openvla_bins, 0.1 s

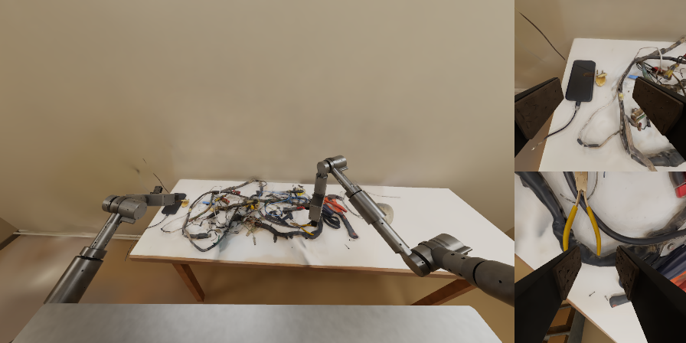R 275 231 794, 9 83 56, 44 -53 72, 39. L -424 125 790, 2 10 100, 100 0 -2, 78. Base. Camera 737, 0 -79 -61

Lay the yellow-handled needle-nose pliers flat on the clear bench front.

128 130 130 127 128 128 65 128 128 128 128 128 128 255 128 128 128
